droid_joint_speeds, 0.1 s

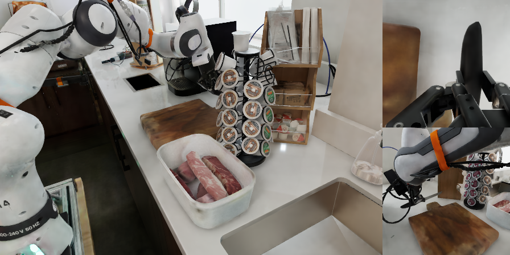R joints 46 54 -25 -67 14 133 107, 733 390 78, 30 1 -95, 95 13 30, 29. Camera 199 -550 512, 34 80 -50, 90 -43 -8

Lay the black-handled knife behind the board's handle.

[-0.11, 0.33, -0.01, 0.41, 0.02, 0.00, 0.29, 1.00]
